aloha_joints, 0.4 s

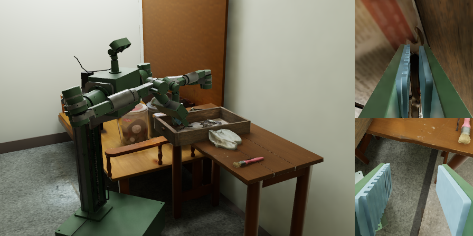R joints 19 42 0 -107 108 60 -3, 454 -200 236, 29 57 -77, 89 -45 0, 39. L joints -6 76 2 -126 -113 106 46, 243 269 45, -17 42 -89, -31 83 45, 8. Camera 944 -1614 804, -32 88 -34, 94 34 0
[-0.105, 1.323, 0.026, -2.192, -1.979, 1.856, 0.803, 0.09, 0.333, 0.735, -0.003, -1.871, 1.891, 1.040, -0.054, 0.45]

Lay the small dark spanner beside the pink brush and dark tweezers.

[-0.106, 1.338, 0.034, -2.180, -1.988, 1.860, 0.803, 0.00, 0.333, 0.734, -0.003, -1.871, 1.891, 1.040, -0.054, 0.44]
